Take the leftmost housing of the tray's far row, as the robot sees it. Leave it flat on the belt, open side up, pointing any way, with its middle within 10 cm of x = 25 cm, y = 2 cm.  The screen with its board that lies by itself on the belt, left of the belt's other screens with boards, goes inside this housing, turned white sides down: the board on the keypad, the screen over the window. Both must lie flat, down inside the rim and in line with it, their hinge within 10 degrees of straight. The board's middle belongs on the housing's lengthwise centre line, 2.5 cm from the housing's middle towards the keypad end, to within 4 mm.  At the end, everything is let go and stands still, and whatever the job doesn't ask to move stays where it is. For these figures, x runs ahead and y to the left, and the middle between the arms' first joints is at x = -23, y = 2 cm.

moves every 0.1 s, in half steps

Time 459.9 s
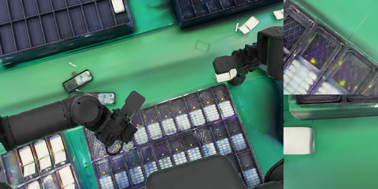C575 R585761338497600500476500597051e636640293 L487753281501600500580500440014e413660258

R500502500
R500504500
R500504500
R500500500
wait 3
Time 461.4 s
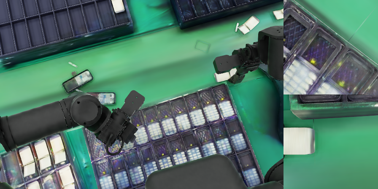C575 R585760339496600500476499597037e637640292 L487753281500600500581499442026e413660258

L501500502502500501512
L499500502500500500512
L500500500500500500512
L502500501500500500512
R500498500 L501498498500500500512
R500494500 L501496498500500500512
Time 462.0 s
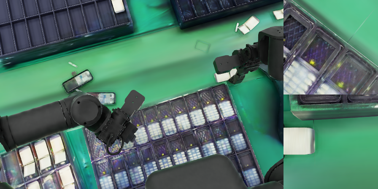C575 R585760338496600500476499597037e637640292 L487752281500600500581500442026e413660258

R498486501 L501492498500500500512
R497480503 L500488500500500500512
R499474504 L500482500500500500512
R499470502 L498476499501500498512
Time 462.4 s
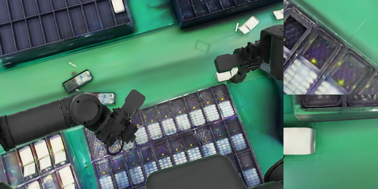C575 R585756338497600499476500597037e638639291 L487750281500600500581500442027e413658258

R497470503 L498472501501500498512
R497472503 L499472502500500500512
R499482504 L499482502502500501512
R499492504 L499494502502500501512
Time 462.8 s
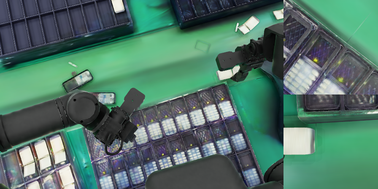C575 R585752338496600500476499597037e640638288 L487746281500600500581500442027e412656257

L500498500500500500512
L498500501500500500512
L498500501500500500512
R500486500504494507490 L500496508500500500512
R501472496509490513490 L502492517500500500512
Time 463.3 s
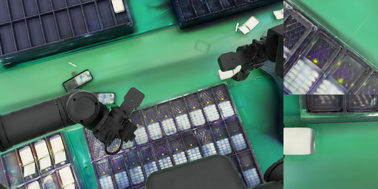C575 R586750338494600502473497596037e643643283 L487745282500600500581500442027e412655258

R496460493512486524504 L509490544500496500512
R487460494516484525500 L507494535500496500512
R471446494525478538490 L506494547500494500512
R441440496534468551490e505620369 L511498565500492500512
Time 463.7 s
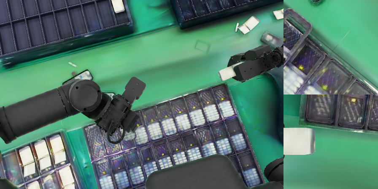C575 R581741337472595513459476588037e652671259 L488744291500600500583500445027e416654262

R436450499535464553504 L516500594502486501512
R420466497533462553500 L515502595500484500512
R415470500534464551490 L513502597500484500512
R411470499534462551490 L513502597500484500512e559486543
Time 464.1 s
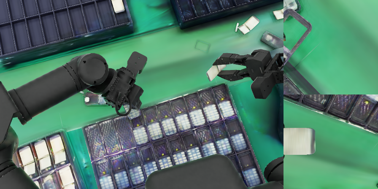C575 R563732336435573522453439564037e650681250 L492745309501600500589499453027e426653270

R411470500534460551504 L515504595500484500511e563486542
R411472500534460551500 L511506596501484502511
R408470502536460549490 L510510594499484502511
R406466503536460551490e415578591 L508536571499490502511
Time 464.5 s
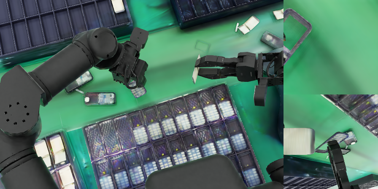C575 R545726334409539512466411532037e641690262 L495746328500600501593500462027e439653278

R403458507535460553490e382582605 L503560549500494500511
R406458510534462551504 L503560519498498499511
R409454515532464548500 L502546507498500499511
R433454519523476537490e423494583 L502528501500500500511
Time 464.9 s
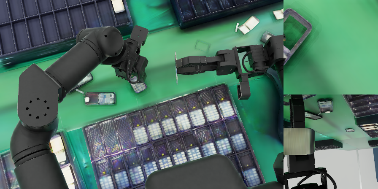C575 R529721334401508494491401507037e619702279 L495756333500600501593500464027e445658280

R453464512519480528490e460478562 L501518498500500500511
R471482500512486516490e475484537 L501508498500500500511
R485490500506494508490 L501504498498500499511
R498496501 L500502500500500500511
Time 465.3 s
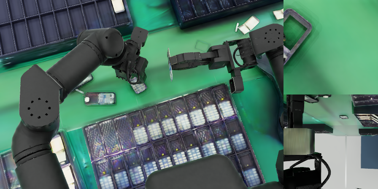C575 R524718335401499487501400499037e615700286 L495758333500600501593500464027e446659280

R500498500 L501502498500500500511
L501502498500500500511
L499502498500500500511
L499502498500500500511
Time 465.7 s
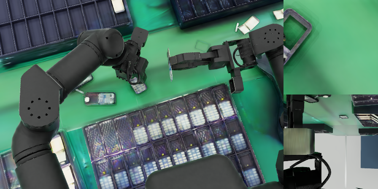C575 R524718334401499487501400499037e615700286 L495758333500600501593500464027e446659280

L498502499500500500511
L500504500500500500511
L500504500500500500511
L500504500500500500511
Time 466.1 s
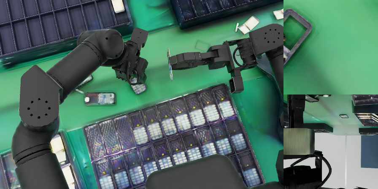C575 R524718335401499487501400499037e615700286 L495758332500600501593500464027e445660280

L500504500500500500511
L502504501500500500511
L502506501500500500511
L502506501500500500511
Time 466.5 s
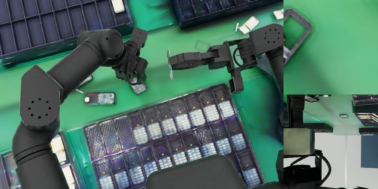C575 R524718335401499487501400499037e615700286 L495759332500600501593500464027e446660280

L500504500500500500511e502516499
L500504500500500500511e502516499
L502506501500500500511
L500500500500500500511
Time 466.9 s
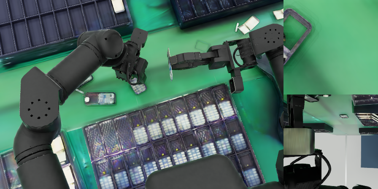C575 R524718335401499487501400499037e615700286 L495759333500600500593500464027e446662280

L500500500500500500511
L500500500500500500511
L500500500500500500511
L500500500500500500489
L500500500500500500489
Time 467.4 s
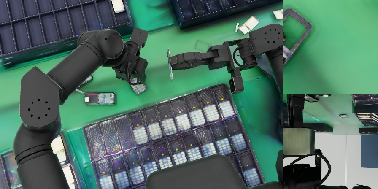C575 R524718335401499487501400499037e615700286 L495759333500600500593500464024e446662280

L500500500500500500491
hold
hold
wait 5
L500490500
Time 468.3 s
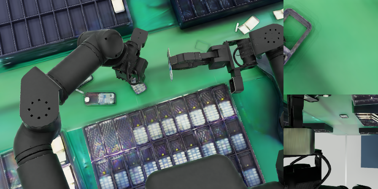C575 R524718335401499487501400499037e615700286 L495759333500600500593500464018e446662280

L500480500
L505458497498498485500
L510444494497494472500
L512436493496488455511
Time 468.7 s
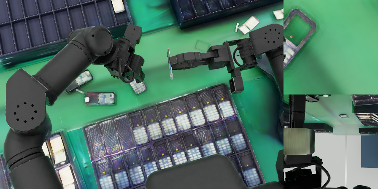C575 R524718335401499487501400499037e615700286 L497751331515599498593486467019e439660277

L525436486494486440511
L519438484493484436517
L522438481491486435512
L523438484491486435515
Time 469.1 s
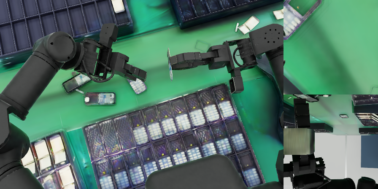C575 R524718335401499487501400499037e615700286 L501738328557582497580443479036e424665267

L523440485493484436510
L523444485492484438514
L523444484490486437510
L534450489491486435510
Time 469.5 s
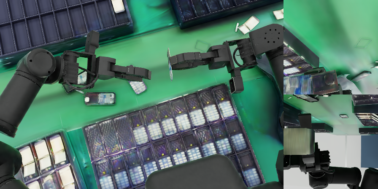C575 R524718335401499487501400499037e615700286 L507726326588547501547412490050e417674258

L541458495492484438505
L551470497491486442500
L556474501491488442500
L545484502493490459500
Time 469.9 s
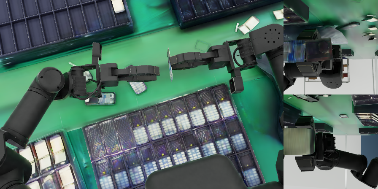C575 R524718335401499487501400499037e615700286 L516719326599508508509400499053e419685254

L529494500495494474500e515524498
L512490503499498487500e506506502
L509500498
hold
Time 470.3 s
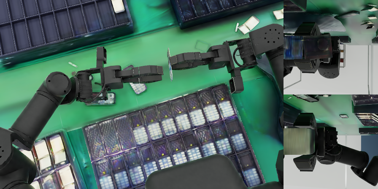C575 R524718335401499487501400499037e615700286 L519718326599500510500400500053e421688254

hold
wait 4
L510500501
L518500501
L531500500
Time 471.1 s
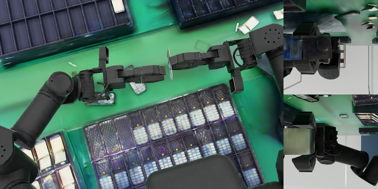C575 R524718335401499487501400499037e615700286 L521718326599501510501400500053e422688254

L537500502
L531500500
L519500499
L506500500498500499486
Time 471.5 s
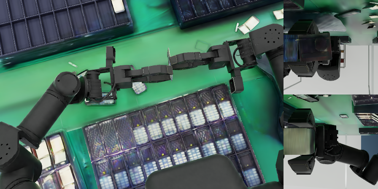C575 R524718335401499487501400499037e615700286 L526718326599500510500400500052e424690255

L502498499498500499486
L500500500500500500480
L500500500500500500486
L499500502500500500491
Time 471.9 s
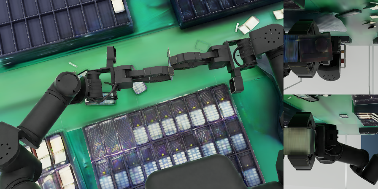C575 R524718335401499487501400499037e615700286 L527718326600501510501400500038e424690255

L499500502500500500493
L499500502500500500493
L500500500500500500493
R500502500501500498521
R500502500501500498521
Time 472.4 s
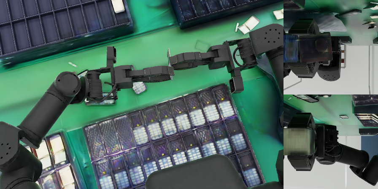C575 R524718335401500487500400499045e615699286 L527718326600501510501400500038e423689255

R510500501500498500518 L490500499499498502490
R520498503499500502508e528472510 L478500498499498504490
R543500508e543458510 L461508498495496519490
R562508507 L452516499491494533504
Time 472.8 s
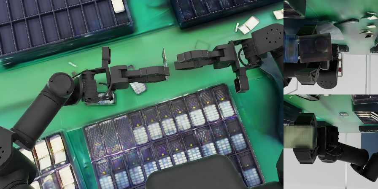C575 R530717335401498487502400500057e620695287 L522720326599510512510401503037e419687253

R568506510 L455524498487492546500
R567502512 L463534498482488557490
R549502509e528458510 L468534495481488561490
R533502507e522462510 L470536496483490562504
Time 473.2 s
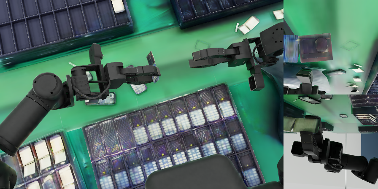C575 R541717337401498487502400499057e626689288 L513728327584551517548414519038e412678250

R518506503 L470534496483490562500
R506504502 L470534496481488561490
L470532496481490561490
L474532497481490561504
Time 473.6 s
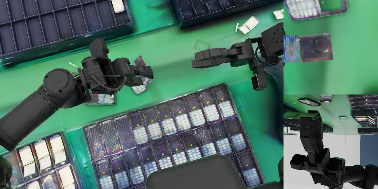C575 R542718337401499487501400500057e627686289 L505736327551585513578448535037e414671255

Re506482508 L475532499483490562500
Re506480508 L476536498483490564490
R502504501 L478554496483490555490
L476570498485490546504
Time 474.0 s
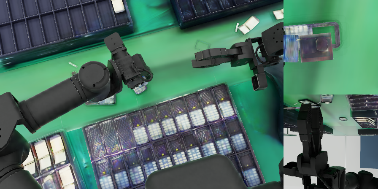C575 R543718337401499487501400499057e628684289 L500746327511599504588489546037e425668267

L478570498490494530500
L490558497495498517500
L492538498498498508490
Re504484507 L497524495
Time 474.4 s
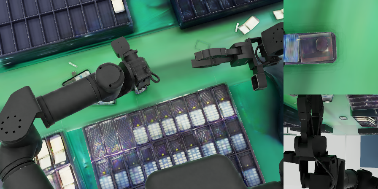C575 R542718337401499487501400499057e628684289 L498755327500600500588500548037e431671271

Re504486507 L498510501500500500504
R501504498 L500506500
L500502500500500500490
hold
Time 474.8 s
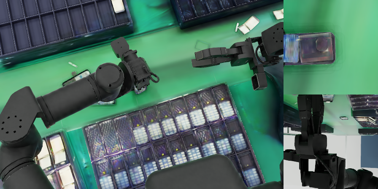C575 R543718337401499487501400499057e628683290 L498756327500600500588500548038e431671271

hold
L501502498500500500504
L500502500500500500490
L500500500500500500493
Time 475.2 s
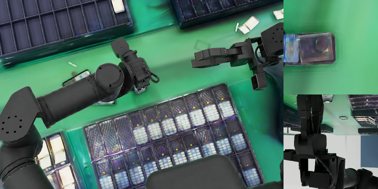C575 R542718337401499487501400499057e628683290 L498756327500600500587500549038e431671271

L500500500500500500493
L500500500500500500493
L502502501
L502504501
L504504499
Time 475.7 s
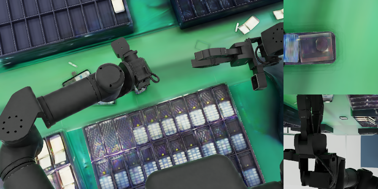C575 R542718337401499487501400499057e628683290 L498757327500600500587500548038e431671271

L502504501
L502506501
L500506500
L501506498
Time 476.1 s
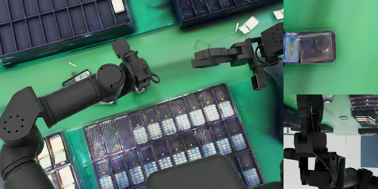C575 R542718337401499487501400499057e628683290 L499757327500600500587500549038e432672271

L500506500
L500506500
L498506499
L500506500
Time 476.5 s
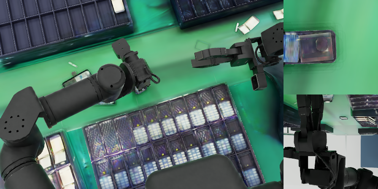C575 R542718337401499487501400499057e628683290 L499758327500600500587500549038e432672271

L500506500
L500506500
L498506499
L498506499
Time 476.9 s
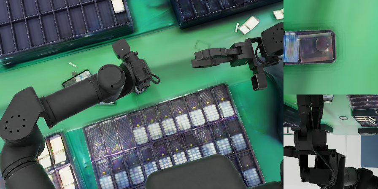C575 R542718337401499487501400499057e628683290 L499759327500600500587500549038e432673271

L501506498
L501508498
L500500500
hold
L500498500
hold
L500500500500500500514
L500500500500500500509
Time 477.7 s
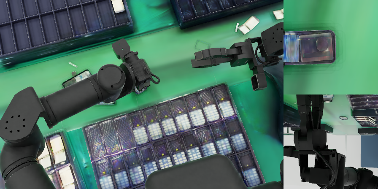C575 R542718337401499487501400499057e628683290 L499759327500600500587500548042e432673271

L500498500500500500517
L500498500500500500511
L500492500500500500508
L501488498
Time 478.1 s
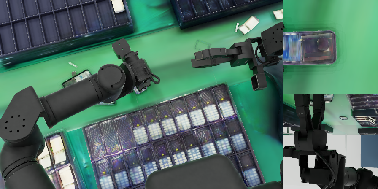C575 R542718337401499487501400499057e628683290 L499758327500600500588500548055e432672271

L501466496
L502448492
L508432488
L511426482
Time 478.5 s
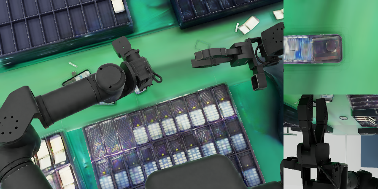C575 R542718337401499487501400499057e628683290 L500748324500600499587501548056e430669271

L510440486e489464501
L506458491e493468502
L499482496
L496496499
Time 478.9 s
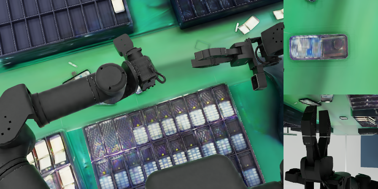C575 R542718337401499487501400499057e628683290 L501741322500600500588500548056e429664271

L496502499
hold
hold
hold
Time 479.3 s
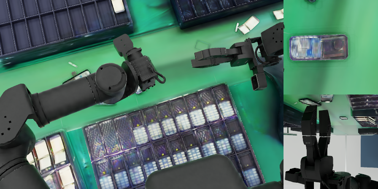C575 R542718337401499487501400499057e628683290 L501741322500600500588500548056e429664271

hold
hold
hold
hold
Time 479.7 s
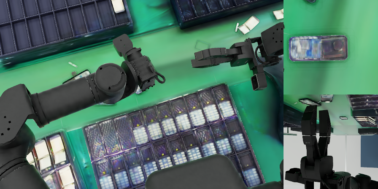C575 R542718337401499487501400499057e628683290 L501741322500600500588500548056e429664271

hold
hold
hold
hold
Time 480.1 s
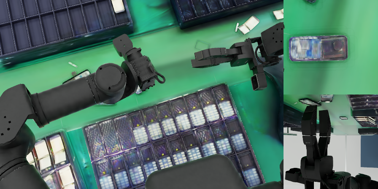C575 R542718337401499487501400499057e628683290 L501741322500600500588500548056e429664271

done
